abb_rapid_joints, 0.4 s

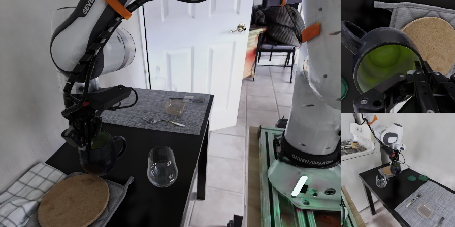R joints 1 14 11 -128 17 144 -3, 539 149 140, 1 23 -97, -1 97 23, 8. Camera 171 507 542, 28 -79 -54, -95 -30 -5
MoveAbsJ [0.7,13.6,11.3,-128.2,16.6,144.4,-2.8], vmax, fine, tool0;
g_MoveTo 7.6;

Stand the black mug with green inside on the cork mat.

MoveAbsJ [6.7,16.7,11.9,-120.6,11.7,140.4,9.3], vmax, fine, tool0;
g_MoveTo 0.2;
